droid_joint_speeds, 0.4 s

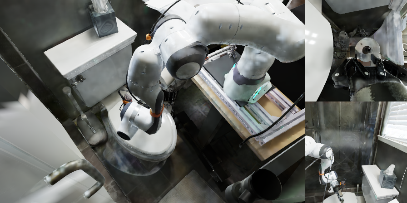R joints -16 76 0 -91 -51 98 -94, 290 -288 237, -77 -59 -25, -25 -8 97, 58. Camera 601 274 1161, -26 -46 -85, -87 48 0

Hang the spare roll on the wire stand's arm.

[0.00, 0.00, 0.00, 0.00, 0.00, 0.00, 0.00, 0.36]
